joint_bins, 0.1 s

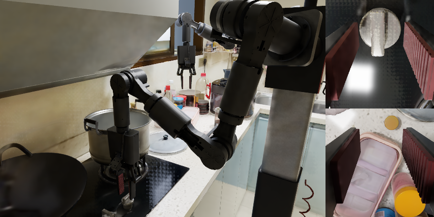R joints -19 76 64 -65 58 113 -76, 466 -59 238, -9 10 -99, 76 64 -1, 36. L joints 75 96 -123 -110 -5 122 -90, 294 599 32, 0 0 -100, 100 9 0, 39. Camera -176 1043 529, 56 -77 -31, -81 -59 0

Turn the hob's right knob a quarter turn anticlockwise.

128 128 128 128 128 128 128 113 126 126 128 126 127 132 127 125
